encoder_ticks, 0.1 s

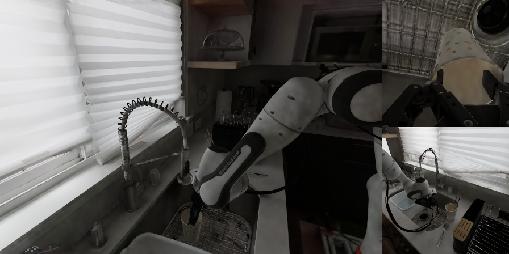R joints 4 18 -1 -135 25 168 -36, 572 15 -63, 26 9 -96, -25 97 2, 51. Camera 329 527 558, 40 -84 -36, -90 -43 0
2094,2248,2034,515,2330,3964,1640,51

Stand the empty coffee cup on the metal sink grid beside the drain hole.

2077,2314,2061,545,2351,4016,1613,51
